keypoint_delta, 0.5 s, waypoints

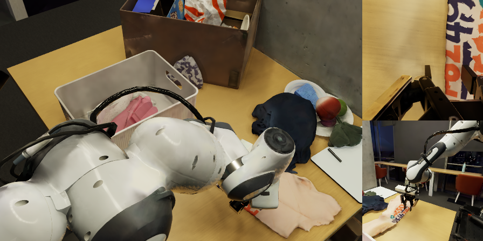R 176 927 561, -8 98 16, 71 -6 71, 45. Camera 959, 0 72 69, 100 0 0

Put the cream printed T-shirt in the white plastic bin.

R504519502529498532472502475
